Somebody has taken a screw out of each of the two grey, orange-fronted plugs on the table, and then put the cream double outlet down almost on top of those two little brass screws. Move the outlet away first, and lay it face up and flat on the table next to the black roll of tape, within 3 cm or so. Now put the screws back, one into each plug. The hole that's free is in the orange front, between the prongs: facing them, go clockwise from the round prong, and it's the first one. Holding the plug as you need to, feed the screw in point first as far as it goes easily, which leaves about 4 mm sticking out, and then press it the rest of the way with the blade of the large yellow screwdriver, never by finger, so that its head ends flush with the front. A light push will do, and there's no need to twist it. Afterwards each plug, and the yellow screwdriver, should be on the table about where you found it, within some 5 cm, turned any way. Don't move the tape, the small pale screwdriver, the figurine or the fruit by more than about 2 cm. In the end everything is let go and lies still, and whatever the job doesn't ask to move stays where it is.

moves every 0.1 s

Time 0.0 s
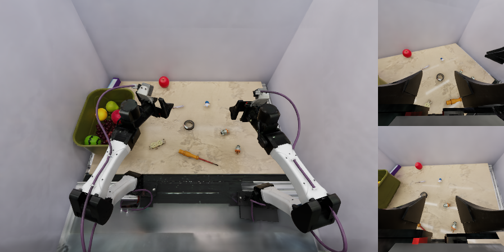C559 R559667378475527593596519520087 L470654382551506586585479451086

L497514496497501507500
L494529493493502515500
L491542489490504521493
L489549486488506525493
L488550485488508526490
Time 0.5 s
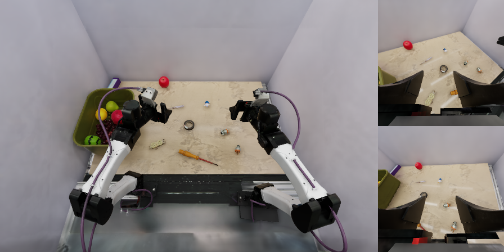C559 R559667378475527593596519520087 L468665379551523583586489451079

L488551484488510527495
L491536488491508520500
L491535488491510519500
L491535488491511518500
L493526491493510515500
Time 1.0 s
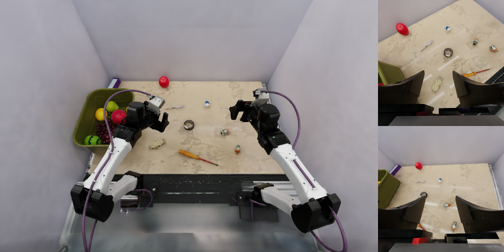C559 R559667378475527593596519520087 L465679375549545575583501445075

L492531489492511515492
L491533487491513515492
L493526490493512512494
L492533488491514513495
L493537486489515513495
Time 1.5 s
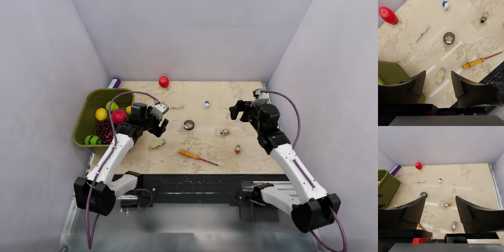C559 R559667378475527593596519520087 L462691372547563562575509434065

L494531487491514510500
L493537485489515510495
L492539483488517510500
L494533486489515508500
L494535484488516507495
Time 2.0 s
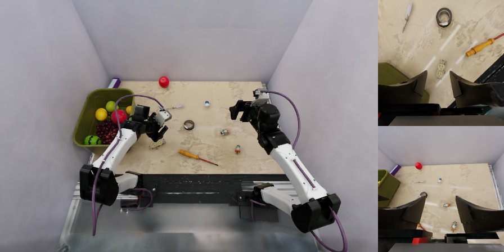C559 R559667378475527593596519520087 L459704369545576548564510424059

L495531485489515506500
L496530485490515505500
L497524487492512503500
L499520488493510501500
L499516490494508500500
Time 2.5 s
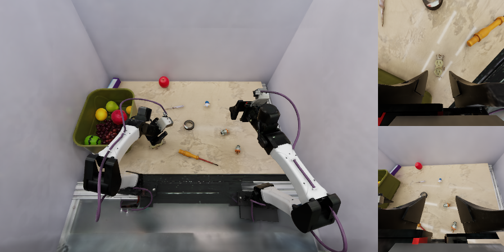C559 R559667378475527593596519520087 L457714365543584533552507415055

L500515491494508499500
L500515490494507498500
L501513491495506498500
L501511491495505498500
L502510493496505498500
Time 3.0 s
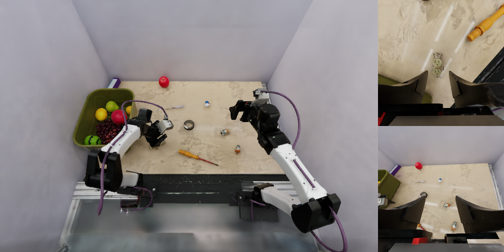C559 R559667378475527593596519520087 L456719364543586528548504412055

L502511493496505498500
L502508494496504497500
L503505495497503497500
L504502497498502496500
L504500498499502496500
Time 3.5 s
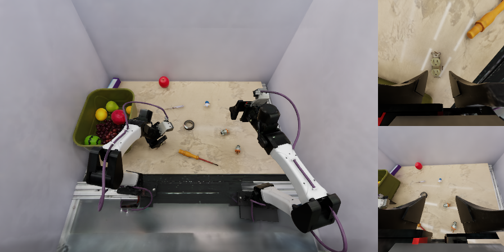C559 R559667378475527593596519520087 L456721363542587524546503411055

L504500498499502496500
L504500498499502496500
L504501498499502496500
L503501498499501497500
L502501498
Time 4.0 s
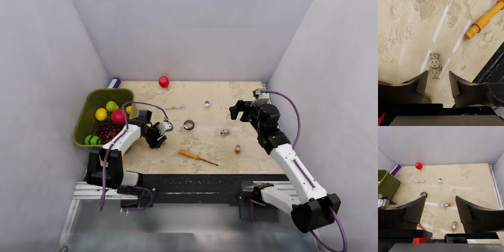C559 R559667378475527593596519520087 L457721362546586523545500410055

hold
hold
hold
hold
L494502506497500508500
L489503511493501516500
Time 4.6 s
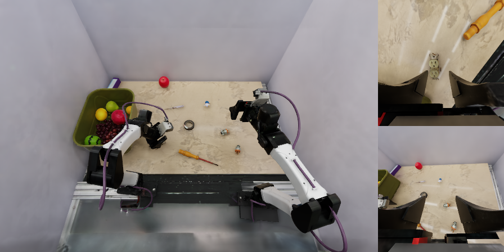C559 R559667378475527593596519520087 L457722362546586521544498410055

L487508513493501517500
L487509513496501516500
L490512505499501512500
L492512502500501509500
L495512502501501507500
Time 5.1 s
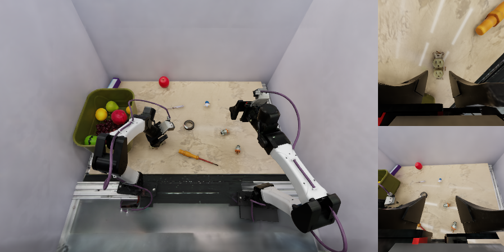C559 R559667378475527593596519520087 L454727365536592515544497410055

L496510502501501505500
L496510501501501505500
L497509502501501504500
L497510502501501504500
L497511501501501504500
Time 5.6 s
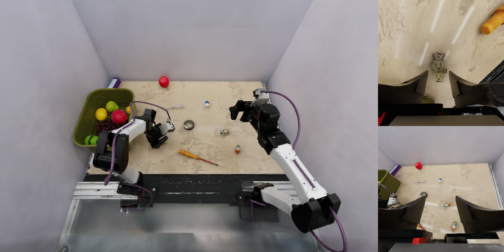C559 R559667378475527593596519520087 L454731365535592515544497410055

L497510501501500504500
L497508501501500504500
L497504502501500504500
L497502502501500504500
L497501501501500504500
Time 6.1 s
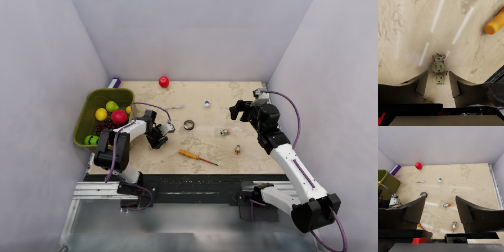C559 R559667378475527593596519520087 L454733366535592515544498410055

L497501500501500504500
L497501500501500504500
L497501499500500504500
hold
hold
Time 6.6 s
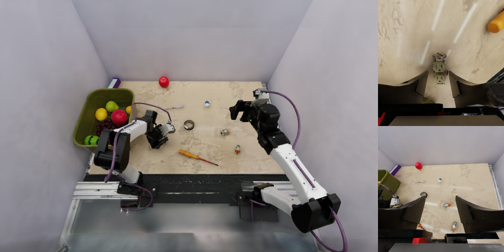C559 R559667378475527593596519520087 L453733366532593516544500410055

hold
hold
hold
hold
L501499499500500499460
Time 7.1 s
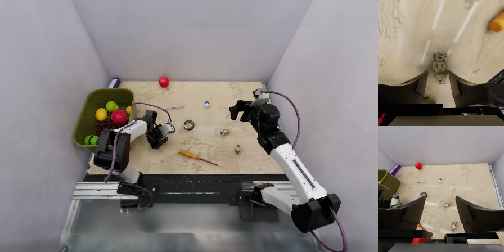C559 R559667378475527593596519520087 L453733366531594516544501410050

L501500499500500499460
L501499499500500499460
L501499499500500500473
L501500499500500500473
L501500499500500500473
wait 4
L502482506507500498490
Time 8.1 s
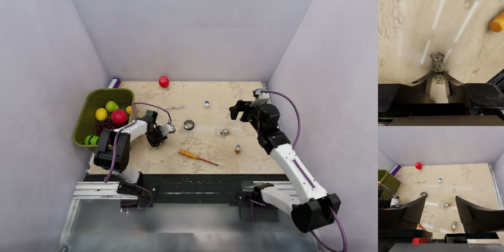C559 R559667378475527593596519520087 L453733366531594516544501410028

L503465511514500496490
L504456514518501495490
L505453516520501495490
L512465516512505497490
L520475518505508499490
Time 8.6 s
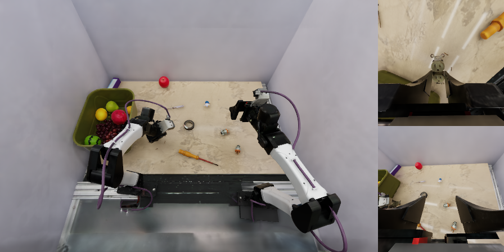C559 R559667378475527593596519520087 L455720369535588532543515411028

L531483522499512501490
L539484529498515501490
L541487529497516502490
L542492524496517503490
L543495520496517503490
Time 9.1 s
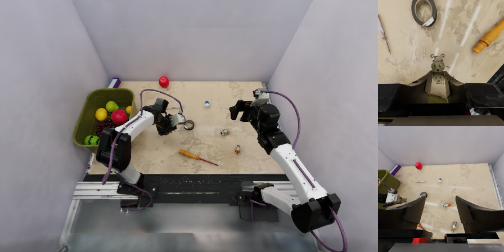C559 R559667378475527593596519520087 L470717378538590521527511404028

L544498518496518503490
L532498514497514502490
L532501512497513502490
L534503509496514502490
L543504510496516502490
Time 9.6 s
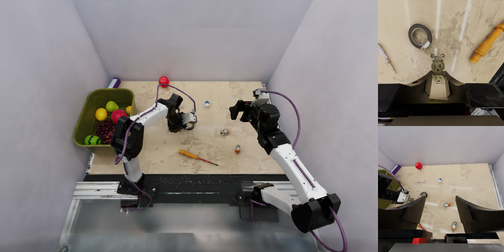C559 R559667378475527593596519520087 L485719382536593509511506401028

L536504509497514501490
L532510505497513501490
L525513502497511501490
L524513505497510501490
L519517506498508500490
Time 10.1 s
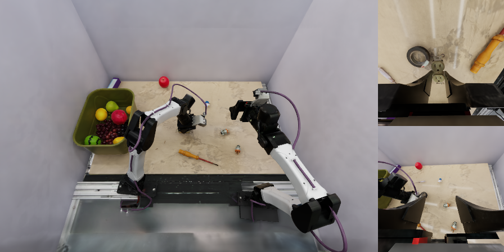C559 R559667378475527593596519520087 L495724383533594501499501400028

L514516504499506499490
L508514504500504498490
L507511506502503497490
L506510506502503497490
L505512504501503498490
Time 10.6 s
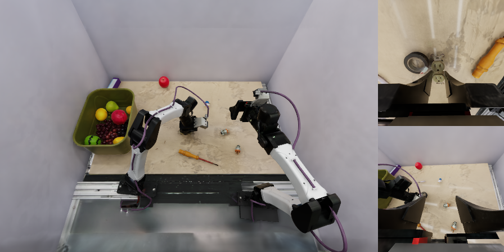C559 R559667378475527593596519520087 L498729382532595498496500400028

L505513504500503498490
L505514504500503498490
L504515504500503498490
L504515503500503498490
L504512504501503498490
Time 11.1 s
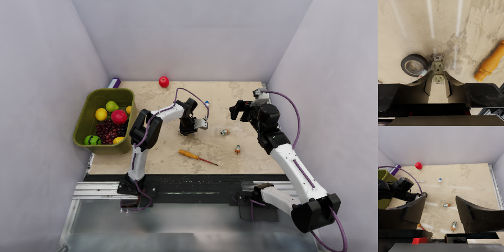C559 R559667378475527593596519520087 L498732382532595498496499400028

L504509504501503497490
L504506504501503497490
L504505504501503498490
L504504504501503498490
L504503504501503498490
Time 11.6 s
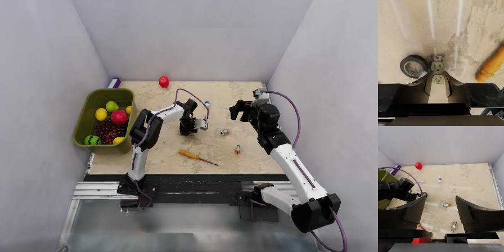C559 R559667378475527593596519520087 L498733383533595498495500400028

L503503503500503498490
L503503502
L502503502
L502502501
L501502501
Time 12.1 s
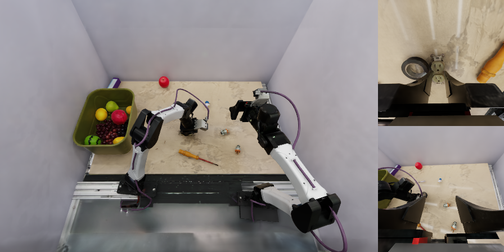C559 R559667378475527593596519520087 L499733383534594498492501400028

L501502501
R503493513499495499500 L501499502500499499514
R505486526497490499500 L502496502501500499509
R507481533497487498500 L503494502502500498508
R508477536497484498500 L504479504505500497500
R504479532497481498500 L504464507508499494500
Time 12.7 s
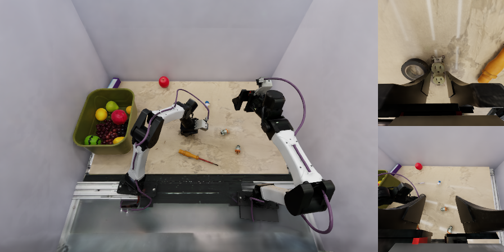C559 R563663388471530591595520524087 L500734383535594497492500400037

R503480529497480499500 L504456508510499493500
R500488517498484499500 L506447508512500492500
R496497503498488499500 L508443507513501492500
R493500494499492499500 L514451502513506494500
R495497495500495500500 L519461497512510496500
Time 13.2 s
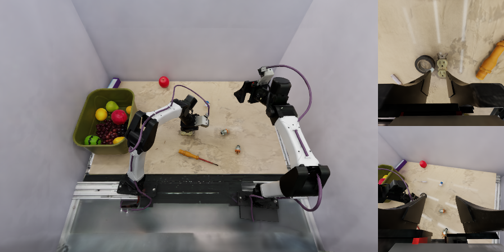C559 R564659396458533584591520537087 L502724385540591505490510401037

R497495497501497500500 L530471491513517499500
R498495497 L537475489514521500500
R499494498 L540476491516524501500
R500494499 L539479493517524502500
R501494499 L536484494517524504505
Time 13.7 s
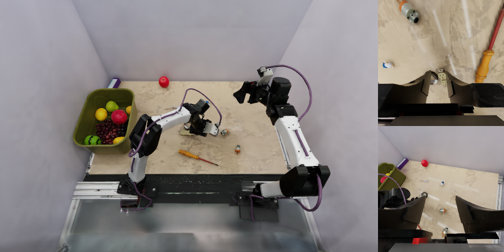C559 R564659396456533583590521540087 L517720378543590502464519409037

R501495500 L534490494516523505505
R502498500 L534493494516523506505
R502498500 L533492494515524506500
R501498500 L533491493516524506500
R501498500 L532490492515524506500
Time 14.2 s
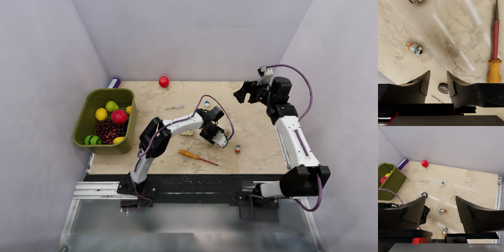C559 R564659396455533583589520540087 L535721371541591501434530431042

L531491491515524507500
L532491490515524507500
L531491491515524507505
L530492490515524508505
L530491490515524508505
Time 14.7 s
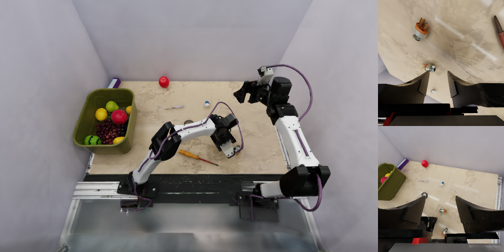C559 R564659396455533583589520540087 L551721364537593500415535461047

L529491490515524508500
L528492490515524508500
L525492490515523508500
L515491495512517507500
L511492496511515507500
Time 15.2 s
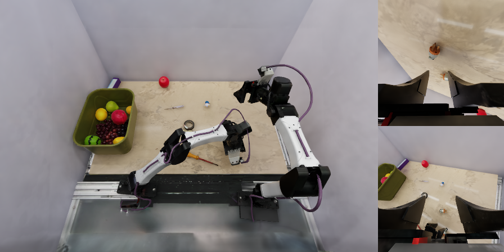C559 R564658396455532583589520540087 L566722357534594501406534492048

L507492499510512506500
L508492499510511506500
L505493500509509505500
L502495499508507505500
L498497499507505505500
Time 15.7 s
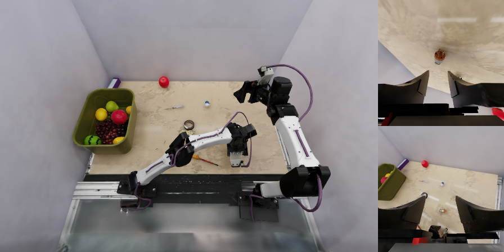C559 R564658396455532583589520540087 L571723355532595502405532506048

L497496502506503504500
L498496504506502503500
L499496504506502503500
L499497503506502503500
L499494503506501502500
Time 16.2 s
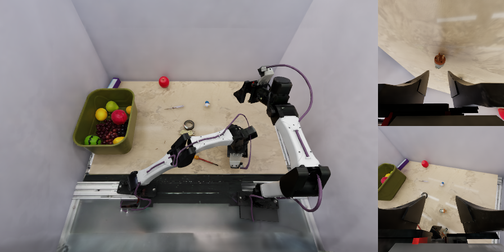C559 R564658396455532583589520540087 L572727354530595502405530513048

L497492503505500502500
L496489505505499502500
L496489506505498501500
L495489506505498501500
L494489506505498502500
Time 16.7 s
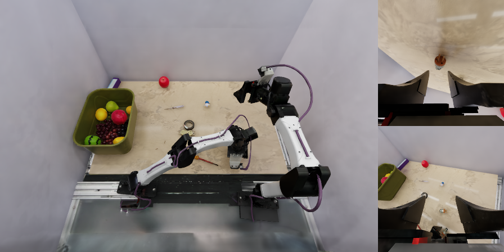C559 R564658396455532583589520540087 L572727354529596503405529514048

L495490505504498502500
L496490503503498501500
L498490501
L499493500
L500493500
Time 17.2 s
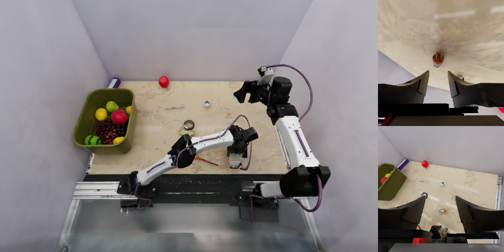C559 R564658396455532583589520540087 L571726355527596506405526514048

L500494500
L500494500
L500494500
L501494500
L501494500
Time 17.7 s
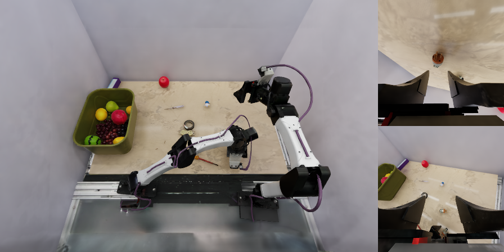C559 R564658396455532583589520540087 L571726355527596506404526514048

L501495500
L501496500
L500497500
hold
hold
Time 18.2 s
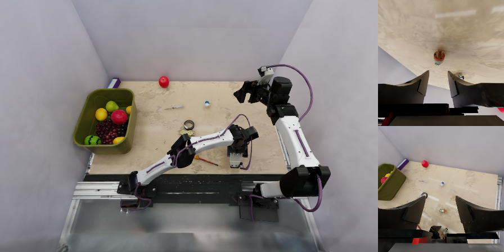C559 R564658396455532583589520540087 L571724355528596507405527514048

L500503499
L500504499
L500504499
L500504500
L503501493
L506498486499498501500
L506504485
L506512487
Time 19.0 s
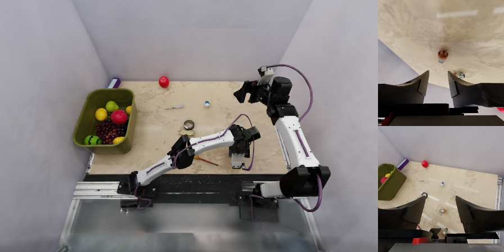C559 R564658396455532583589520540087 L573721353530595507405529513048

L502528493
L499533500500499503500
L501527503
L504519503
L505514504
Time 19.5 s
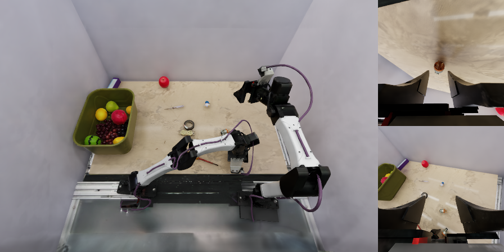C559 R564658396455532583589520540087 L572729350526596505404526513048

L506511504
L505513504
L503515503
L503513504
L503511504
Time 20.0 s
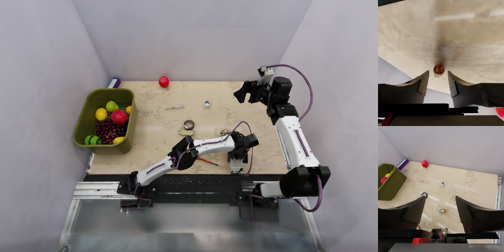C559 R564658396455532583589520540087 L572732350527596505404526513048

L503508504
L504505504
L503505503
L502505503
L502505503
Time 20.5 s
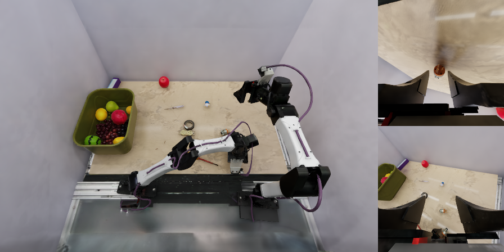C559 R564658396455532583589520540087 L573732350528596506405527513048

L502505503
L501506502
L500506502
L500506501
L499506501
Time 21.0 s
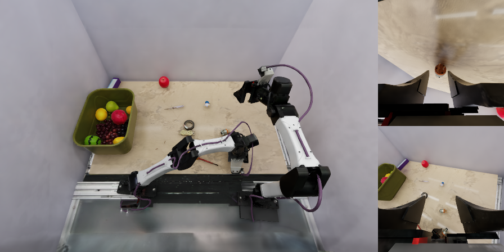C559 R564658396455532583589520540087 L573732351529595507405528513048

L499506500
L499506500
L499506500
L499505500
hold
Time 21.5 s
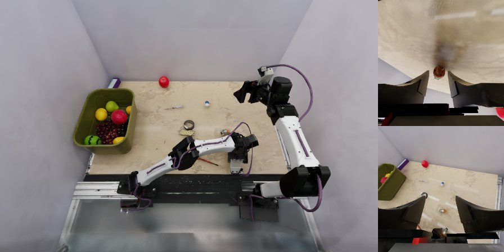C559 R564658396455532583589520540087 L573734351528596507404527513048

hold
hold
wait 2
L500499500500500500460
L500499500500500500460
L500499500500500500463
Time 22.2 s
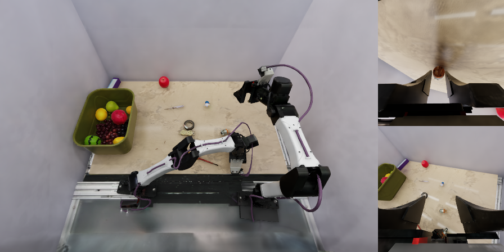C559 R564658396455532583589520540087 L573734351528596507404527513033

L500499500500500500468
L500499500500500500468
L500499500500500500468
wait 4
L502484501501500497490
L505469501501500494490
L505462501502500493490
L505453502502500491490
L506443502502499489490
R485506501498494497494 L499438499500498487490
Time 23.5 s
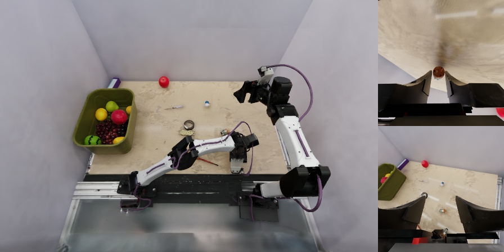C559 R564658396455532583589520540087 L573732351529595507405528513033

R471511501497488494494 L491440497498496486490
R465513502496485492495 L486450495497496488490
R458523500494482491494 L480456493494494486490
R456532497492481490494 L476461493491492484490
R456534495491481490495 L470466491489491484490
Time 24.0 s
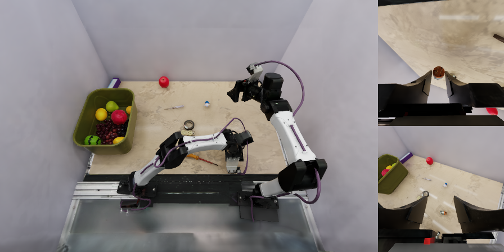C559 R553659397447536577584513552076 L563720348535593505407535505033

R453534493492480490493 L470461491488490482490
R452532492493479490494 L473457490488490480490
R453533490493479490500 L472459488488491480490
R452534489493479490494 L471462486487491481490
R452535488493479491494 L470465486487491481490
